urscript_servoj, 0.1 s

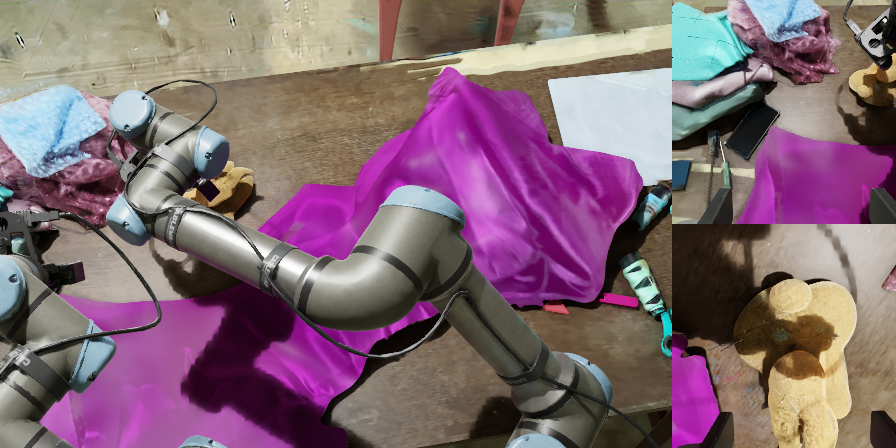R joints -43 -137 -52 -87 75 -73, 675 126 138, 13 -22 -97, 86 51 -1, 87. L joints -46 -53 -109 -85 72 41, 372 365 445, 50 3 -87, -1 -100 -3, 87. Camera -308 68 1720, 47 -10 -88, -20 -98 0
servoj([-0.7470, -2.3988, -0.9010, -1.5158, 1.3038, -1.2706]) # right
rq_move(1) # right
servoj([-0.7965, -0.9245, -1.9024, -1.4899, 1.2595, 0.7236]) # left
rq_move(1) # left

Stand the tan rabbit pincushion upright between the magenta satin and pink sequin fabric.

servoj([-0.7426, -2.3963, -0.8740, -1.5443, 1.3052, -1.2664]) # right
